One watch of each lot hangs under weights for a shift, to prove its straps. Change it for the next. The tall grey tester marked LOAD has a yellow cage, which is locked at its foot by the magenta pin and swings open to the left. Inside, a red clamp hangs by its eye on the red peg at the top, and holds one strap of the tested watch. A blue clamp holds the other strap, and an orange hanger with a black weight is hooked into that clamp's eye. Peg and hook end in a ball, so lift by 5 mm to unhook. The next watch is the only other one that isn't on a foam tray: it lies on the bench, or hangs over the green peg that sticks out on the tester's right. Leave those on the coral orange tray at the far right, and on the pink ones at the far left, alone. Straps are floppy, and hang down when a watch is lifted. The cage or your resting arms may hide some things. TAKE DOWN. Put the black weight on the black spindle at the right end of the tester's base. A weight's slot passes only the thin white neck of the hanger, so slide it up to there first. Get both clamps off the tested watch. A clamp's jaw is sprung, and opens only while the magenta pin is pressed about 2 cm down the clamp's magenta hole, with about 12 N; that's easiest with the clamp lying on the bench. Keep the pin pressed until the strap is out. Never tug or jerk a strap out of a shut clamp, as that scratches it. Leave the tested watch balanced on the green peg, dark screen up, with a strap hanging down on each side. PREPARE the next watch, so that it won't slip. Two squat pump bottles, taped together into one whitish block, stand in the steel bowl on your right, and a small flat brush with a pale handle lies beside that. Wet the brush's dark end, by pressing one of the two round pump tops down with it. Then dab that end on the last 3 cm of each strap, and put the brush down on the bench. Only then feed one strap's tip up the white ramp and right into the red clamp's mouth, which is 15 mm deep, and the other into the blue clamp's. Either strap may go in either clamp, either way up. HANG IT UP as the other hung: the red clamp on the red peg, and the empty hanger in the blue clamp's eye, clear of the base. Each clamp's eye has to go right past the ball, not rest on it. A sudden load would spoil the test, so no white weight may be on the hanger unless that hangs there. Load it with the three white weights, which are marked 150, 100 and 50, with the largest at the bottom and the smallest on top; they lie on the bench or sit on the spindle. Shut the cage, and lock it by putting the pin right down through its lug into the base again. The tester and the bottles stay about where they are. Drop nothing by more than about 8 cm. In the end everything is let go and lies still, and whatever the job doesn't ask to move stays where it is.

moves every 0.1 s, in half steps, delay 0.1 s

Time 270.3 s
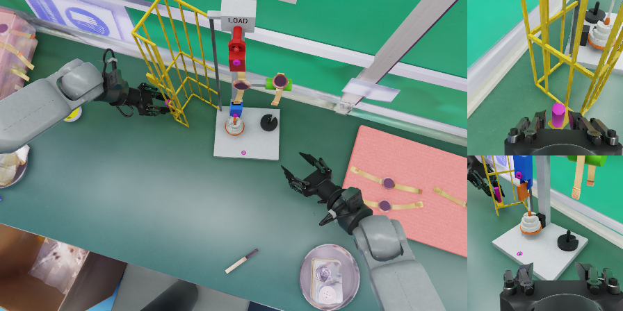C577 R539720301451558565581501559064e585631171 L452737344563577513520501402030e355649272

L500500500500500500477
L500500500500500500484
L500500500500500500484
L500500500500500500484
L499482498
L499466498
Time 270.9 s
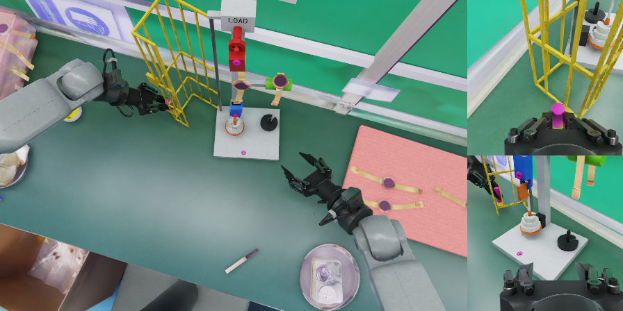C577 R539720301451558565581501559064e585631171 L452737343563577513520500402017e354649271

L502470479502496499490
L505484457501492498490
L515498432498490499490
L521500424498488501490
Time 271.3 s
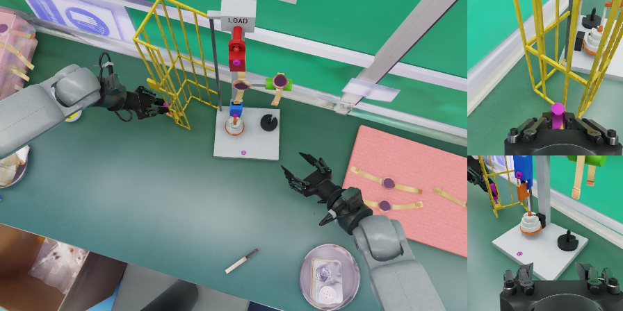C577 R539720301451558565581501559064e585631171 L453733340562576516524502403017e350648269

L521496438499494498490
L529496440499494498490
L534496441500488500490
L537496438499492498490
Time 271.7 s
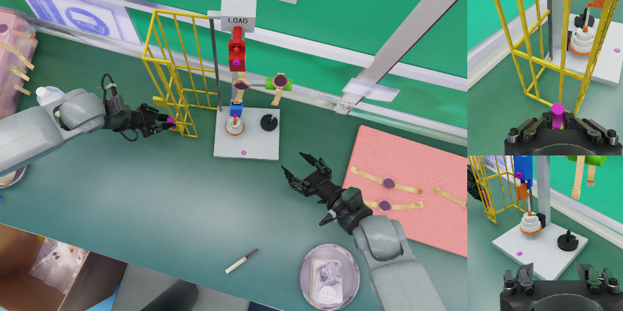C577 R539720301451558565581501559064e585631171 L457734327560577522533502406017e344651264

L542496443499492496490
L546494450499488498490e509506504
L548494449499492498490e513498511
L554494456500494500490
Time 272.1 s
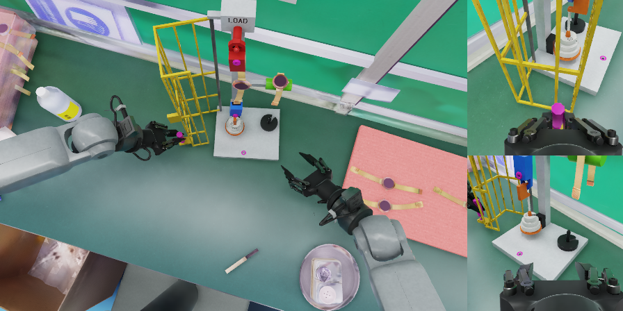C577 R539720301451558565581501559064e585631171 L465734316558577527541501409017e345654262

L560494463500490500490
L560494463499492496490
L561492473499490496490e538512519
L563496481499488498490e551512526
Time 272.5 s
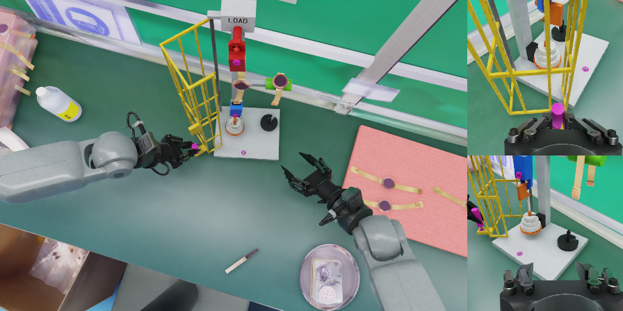C577 R539720301451558565581501559064e585631171 L475734309557577530546501411017e350658263

L563494481502492499490
L561494489502490499490
L567496496499488498490e565514524
L560496498499490498490e557500528
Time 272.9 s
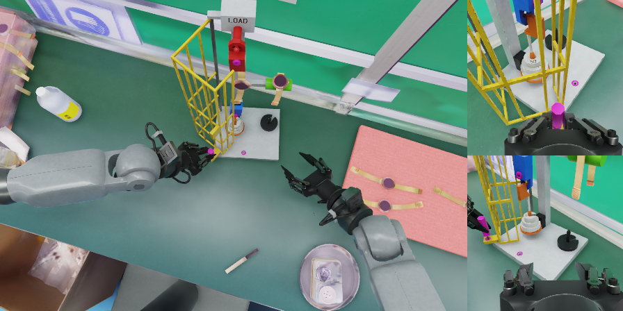C577 R539720301451558565581501559064e585631171 L488734306554577536555501416017e362663267

L552496509502490499490
L555498510500490500490
L539498508500494500490e546488523
L528500511500494500490e536476525
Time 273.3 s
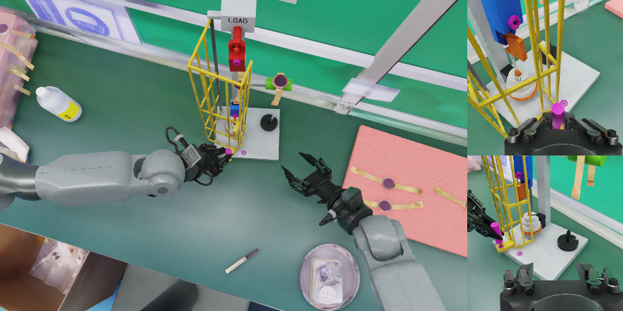C577 R539720301451558565581501559064e585631171 L499733306552576539560501420017e373665271

L528500513501494502490
L526498512
L520498511500496500490e524474520
L520496511e526466526
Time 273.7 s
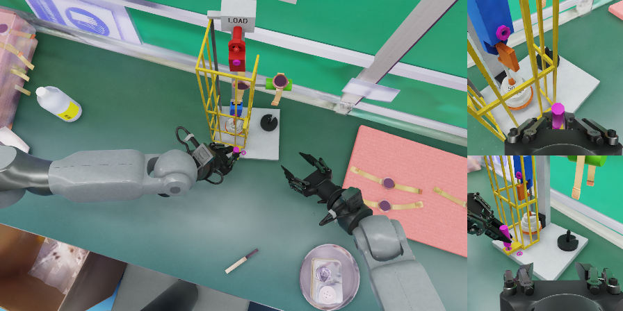C577 R539720301451558565581501559064e585631171 L505734308550577541562501422017e379663274

L517494510502498499490
L511498509
L510500508500496500490e517474516
L510498508e520466519
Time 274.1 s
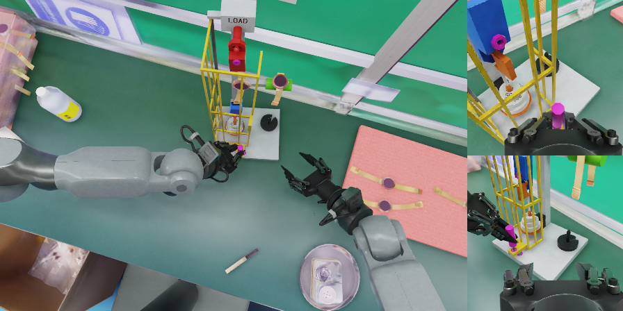C577 R539720301451558565581501559064e585631171 L508733309549576542564501423017e383659277

L511494509
L511498509
L510498508500496500490
L506496507e511482509
